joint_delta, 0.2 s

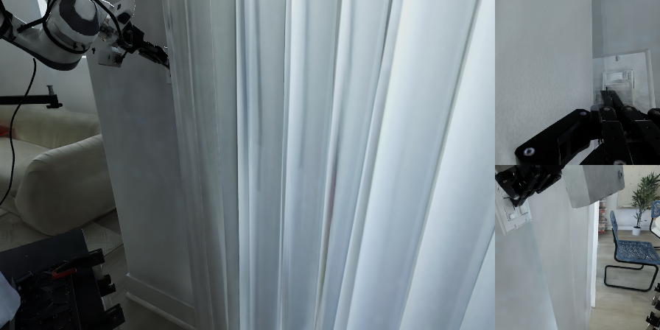R joints -42 -34 76 -135 -3 173 42, 540 354 424, 81 6 -59, -8 100 -1, 0. Camera 188 -580 501, 52 76 -40, 82 -57 -2

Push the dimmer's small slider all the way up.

R533528467505496491473500
